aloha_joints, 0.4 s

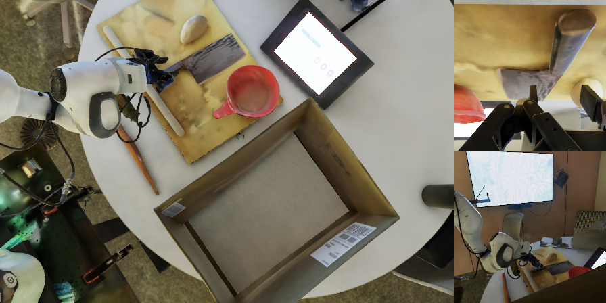R joints 67 60 -39 -117 5 205 48, 633 304 79, 72 5 -69, -6 100 1, 50. Camera 555 -66 933, 11 7 -99, 85 -53 5
[1.173, 1.053, -0.673, -2.041, 0.080, 3.574, 0.833, 0.58]

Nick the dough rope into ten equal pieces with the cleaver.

[1.218, 1.188, -0.708, -1.952, 0.173, 3.592, 0.849, 0.58]
